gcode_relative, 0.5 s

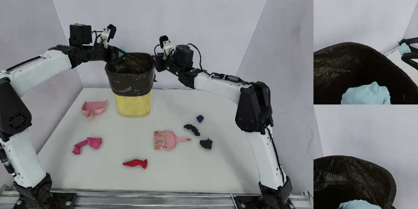R 542 15 351, 79 62 1, 62 -79 1, 38. L 500 172 380, 71 -65 -27, -66 -75 7, 38. Camera -172 11 655, 76 -1 -65, 1 -100 2

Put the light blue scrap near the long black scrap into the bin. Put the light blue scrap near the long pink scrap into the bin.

T1 G91 G1 X-11.6 Y55.3 Z11.4 A3.7 B-4.5 C4.0 S31.0
T2 G91 G1 X72.1 Y2.5 Z-11.3 A-2.7 B-2.5 C2.2 S31.6
